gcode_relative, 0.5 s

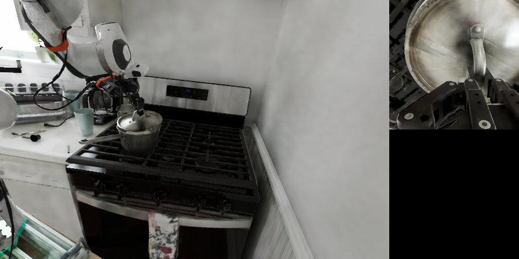R 513 -96 227, 32 -9 -94, 43 90 6, 14. Camera -118 -605 525, 85 33 -42, 40 -91 9

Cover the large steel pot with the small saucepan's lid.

G91 G1 X-13.0 Y2.2 Z-4.0 A0.1 B1.2 C-0.1 S0.0
